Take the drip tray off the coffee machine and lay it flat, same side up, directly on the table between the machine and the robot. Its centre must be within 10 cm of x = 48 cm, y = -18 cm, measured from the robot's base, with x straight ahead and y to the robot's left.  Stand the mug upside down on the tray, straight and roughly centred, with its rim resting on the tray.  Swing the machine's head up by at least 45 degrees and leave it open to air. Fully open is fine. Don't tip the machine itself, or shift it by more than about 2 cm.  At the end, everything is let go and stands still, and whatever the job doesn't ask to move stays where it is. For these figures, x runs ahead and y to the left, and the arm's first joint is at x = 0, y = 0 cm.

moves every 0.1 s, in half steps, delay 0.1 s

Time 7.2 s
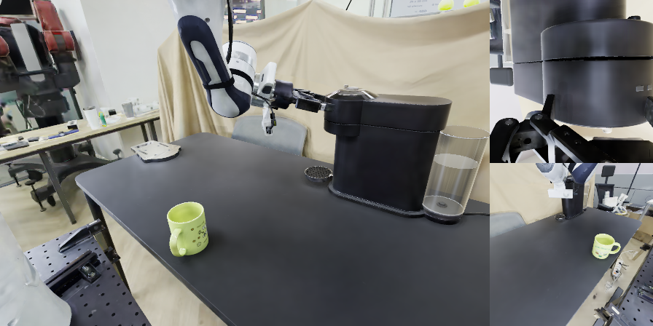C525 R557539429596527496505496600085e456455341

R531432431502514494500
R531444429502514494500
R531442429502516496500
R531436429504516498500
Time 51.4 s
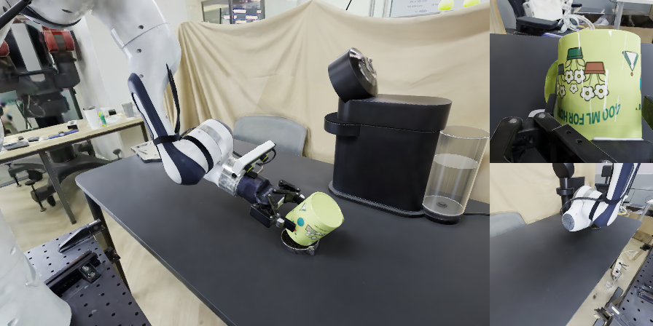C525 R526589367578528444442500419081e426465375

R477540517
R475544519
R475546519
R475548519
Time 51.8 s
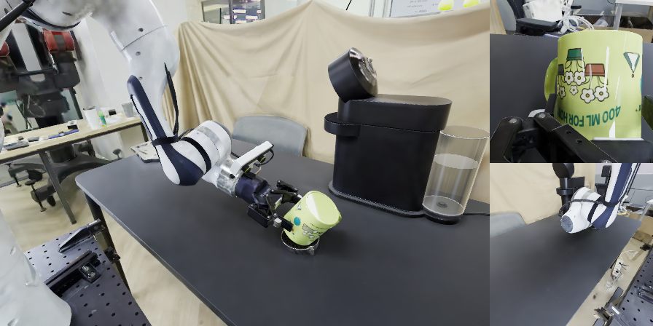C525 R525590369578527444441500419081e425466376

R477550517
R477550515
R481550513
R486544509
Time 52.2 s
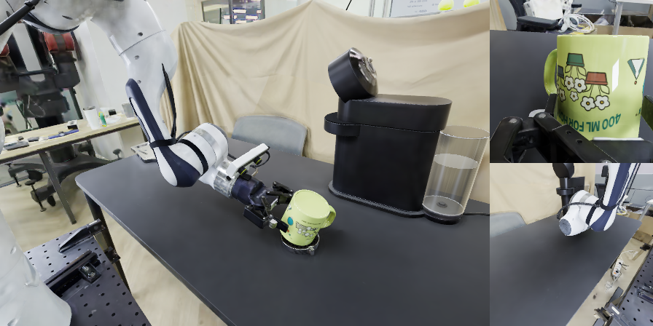C525 R522592370578527444442500419081e425468377

R490540506
R494534504
R496530502
R496528502
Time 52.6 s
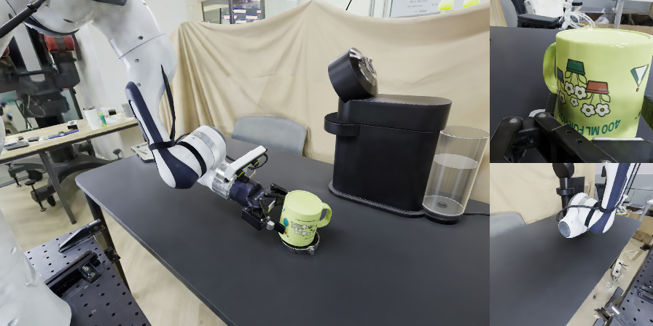C525 R521594371578527444442500419080e424469378

R496528502
R498528500
R500524498
R502516496
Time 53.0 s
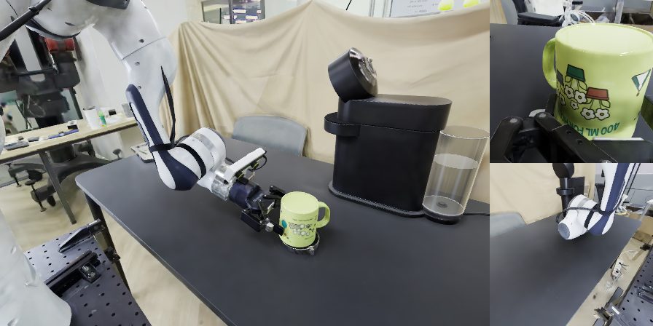C525 R521596372578527444442500419080e424470379

R502508496
R502508496
R502508496
R502508496
R502508496
R502508496
R502508496
R502508496
R502508496
R502508496
R502508496500500502514
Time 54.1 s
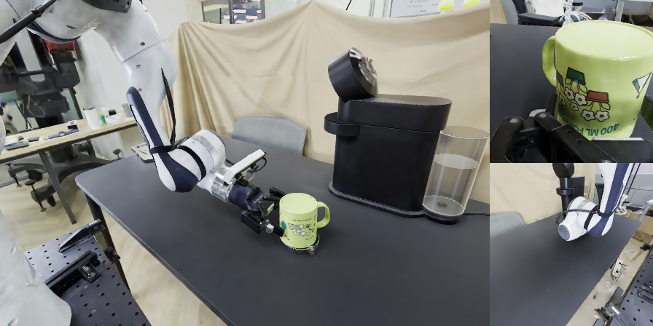C525 R521596372579526444442500419080e424471379

R502508496500500502505
R502508496500500502505
R502506496
R504496500
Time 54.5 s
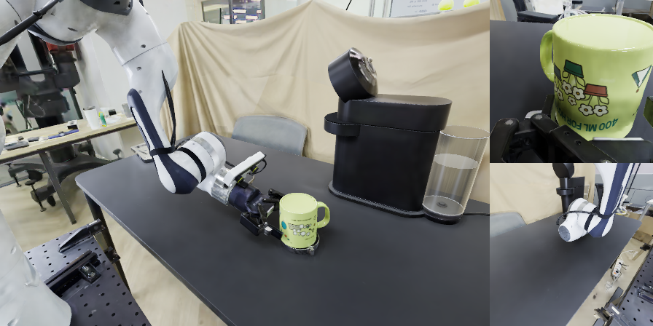C525 R520599371578527444442499418085e424472380

R504490502
R504486502
R502488500
R500488498
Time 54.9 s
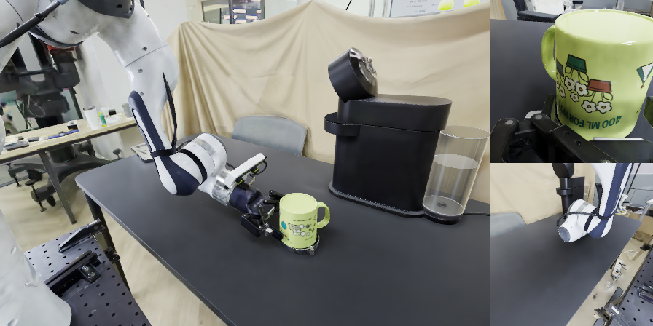C525 R521599372579527444442499418085e425473380

R498490498
R477486513
R455482526
R436460538
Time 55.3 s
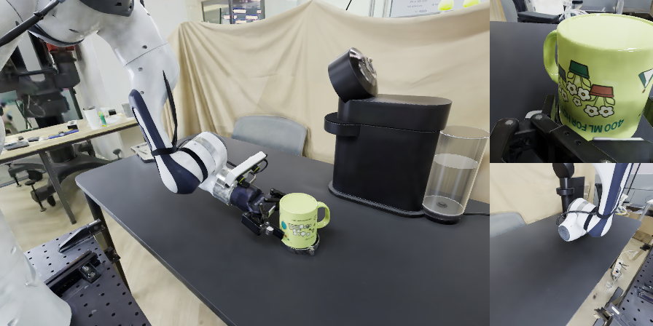C525 R520598373578528444442501419085e424471379

R424434545
R424408539
R429392531494500500500
R447414514494500502500
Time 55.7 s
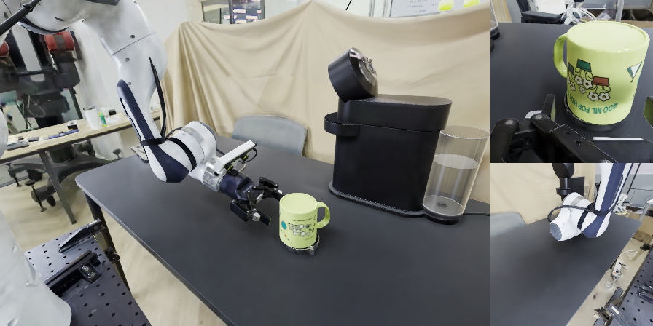C525 R513591380578529445442502419085e420467378

R464442499494500502500
R476470487492500502500
R483486483492500500500
R485492485490500500500
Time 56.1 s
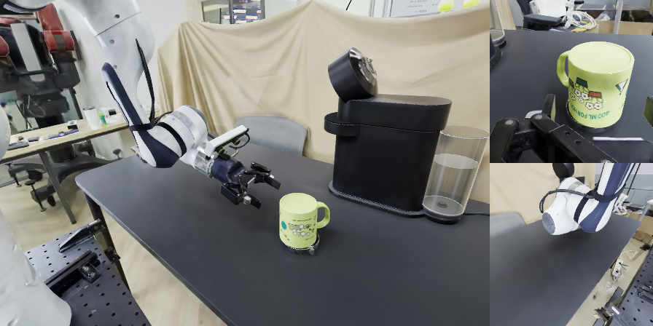C525 R509583383578530445442502419085e417460374

R486492489492500498500
R488492494494500498500
R492494498
R496494500
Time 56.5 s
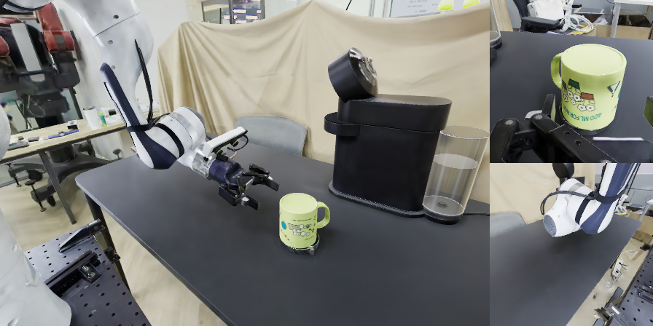C525 R508583381578528444442500419085e417459374

R498496502
hold
hold
hold
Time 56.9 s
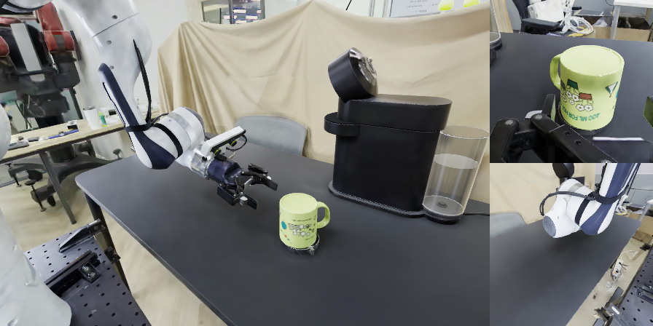C525 R507582381578527444442500419085e416459374

hold
hold
hold
hold
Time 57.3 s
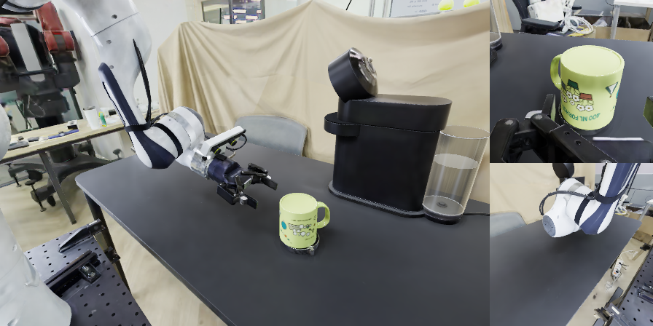C525 R507582381578527444442500419085e416459374

hold
hold
hold
hold
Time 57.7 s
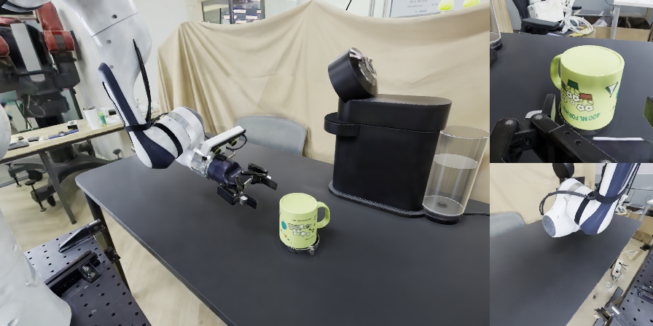C525 R507582381578527444442500419085e416459373

hold
hold
hold
hold
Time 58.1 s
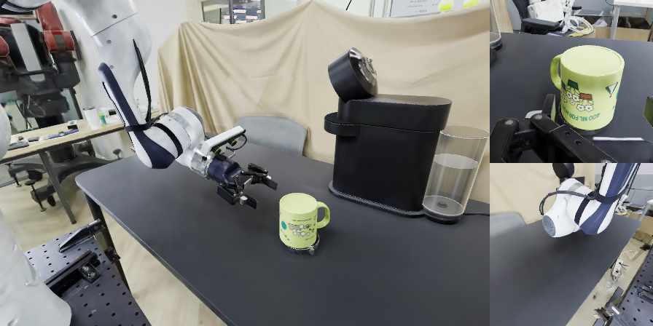C525 R507582381578527444442500419085e416459373

done
